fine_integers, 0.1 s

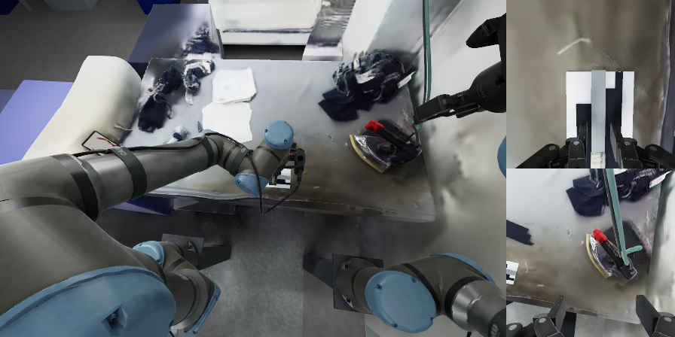R 382 -348 375, 28 -2 -96, 20 -98 8, 80. L 343 -7 28, 0 0 -100, -100 1 0, 29. Camera 85 -6 752, 36 11 -93, 11 -99 -7
38205,-34796,37521,30430,3306,4247,7992,34337,-747,2772,22130,-22248,-16,2929

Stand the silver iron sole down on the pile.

39147,-32441,33651,29793,6364,1119,7434,34327,-375,5506,22109,-22221,44,3110
